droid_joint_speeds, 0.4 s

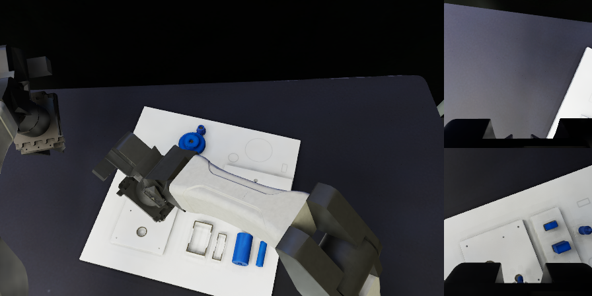R joints 49 120 94 -39 0 0, 301 103 58, 28 32 -90, 76 -65 0, 10. L joints 6 108 94 -52 0 0, 411 295 136, 41 5 -91, 11 -99 0, 24. Camera 2 10 820, 49 -5 -87, -9 -100 0

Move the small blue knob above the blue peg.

[0.00, 0.01, 0.00, 0.00, 0.01, 0.00, 1.00, 0.00, 0.00, 0.00, 0.00, 0.00, 0.00, 0.68]
